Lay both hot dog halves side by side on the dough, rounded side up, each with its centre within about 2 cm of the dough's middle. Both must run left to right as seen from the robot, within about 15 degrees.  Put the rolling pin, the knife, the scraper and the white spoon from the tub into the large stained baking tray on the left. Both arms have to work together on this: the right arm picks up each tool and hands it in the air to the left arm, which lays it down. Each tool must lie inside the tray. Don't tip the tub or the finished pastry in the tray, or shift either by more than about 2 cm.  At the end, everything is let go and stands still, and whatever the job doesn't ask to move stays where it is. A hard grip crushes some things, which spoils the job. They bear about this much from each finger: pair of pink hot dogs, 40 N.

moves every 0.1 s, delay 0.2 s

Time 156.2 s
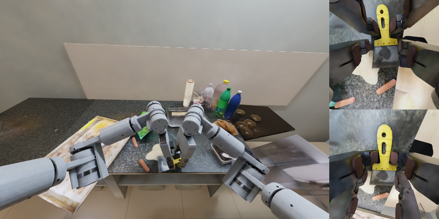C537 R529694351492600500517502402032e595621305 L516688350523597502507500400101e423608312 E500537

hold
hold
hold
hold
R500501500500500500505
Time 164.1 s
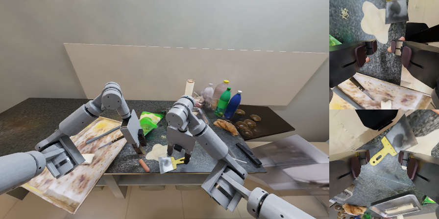C537 R527678349504600505422500563099e569618300 L470672358523597501501501400054e390608316 E500537

R490505499500536499500 L500500500500500500506
R492504500500530499500e502489509
R494503500500525500500
R497502501501516500500 L501501500500500500506
R498502500500509500500
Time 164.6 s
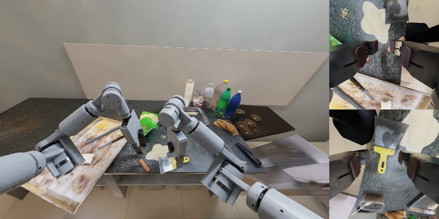C537 R522681348507600502473500596099e569613303 L470672358523597501501501400055e390608316 E500537

R499501500500504500500e505496505
R500501500e505497505 L500500500500500500507
R502501501
hold
L500501500500500500506
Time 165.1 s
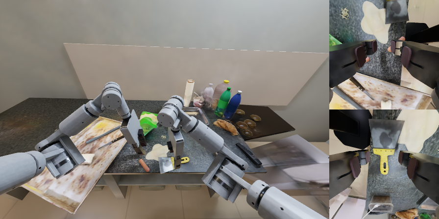C537 R521681348507600502481500598099e570612304 L470672358523597501501501400050e390608316 E500537

hold
hold
L500500500500500500507
hold
hold
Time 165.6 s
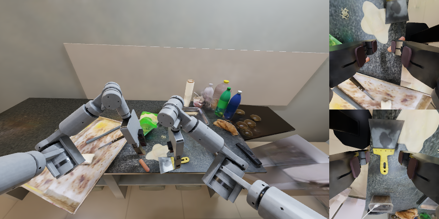C537 R521681348507600502481500598099e570612304 L470672358523597501501501400054e390608316 E500537

L500501500500500500506
hold
hold
L500500500500500500506
hold
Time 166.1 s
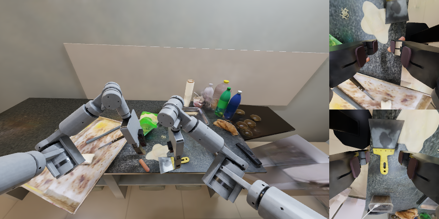C537 R521681348507600502481500598099e570612304 L470672358523597501501501400056e390608316 E500537

hold
hold
hold
hold
hold
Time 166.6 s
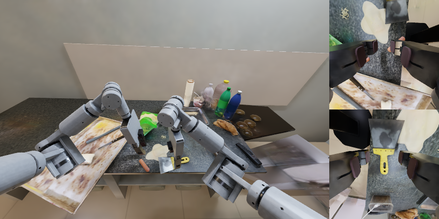C537 R521681348507600502481500598099e570612304 L470672358523597501501501400054e390608316 E500537

hold
hold
hold
hold
hold
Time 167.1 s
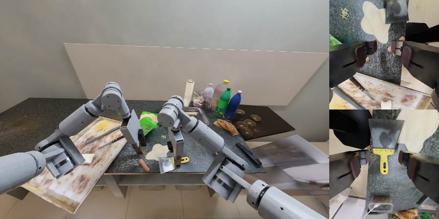C537 R521681348507600502481500598099e570612304 L470672358523597501501501400051e390608316 E500537

L500501500500500500505
hold
hold
hold
hold
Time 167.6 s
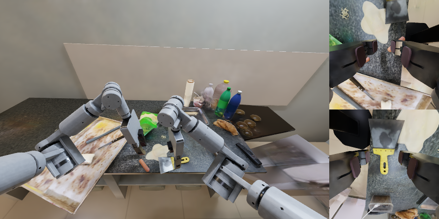C537 R521681348507600502481500598099e570612304 L470672358523597501501501400056e390608316 E500537

hold
hold
hold
hold
hold
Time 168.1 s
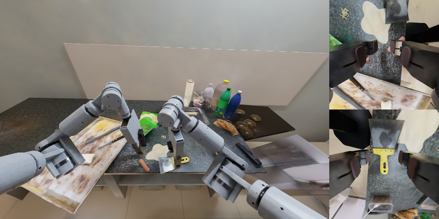C537 R521681348507600502481500598099e570612304 L470672358523597501501501400054e390608316 E500537

hold
hold
hold
hold
hold
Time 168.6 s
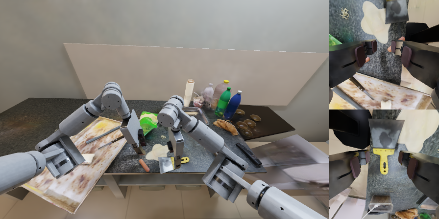C537 R521681348507600502481500598099e570612304 L470672358523597501501501400051e390608316 E500537

hold
hold
hold
hold
hold
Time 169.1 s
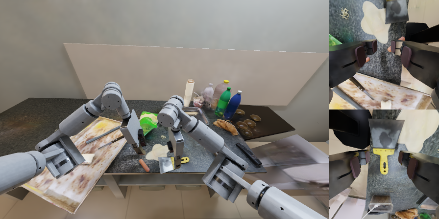C537 R521681348507600502481500598099e570612304 L470672358523597501501501400056e390608316 E500537

hold
hold
hold
hold
hold
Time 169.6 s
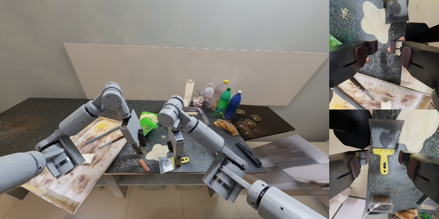C537 R521681348507600502481500598099e570612304 L470672358523597501501501400055e390608316 E500537

hold
hold
hold
hold
hold
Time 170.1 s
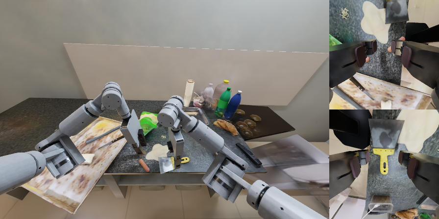C537 R521681348507600502481500598099e570612304 L470672358523597501501501400050e390608316 E500537

R500506500500502500500
R501512499
R501518498499503500500
R502521498499504500500e508505500
R502516499e509503502
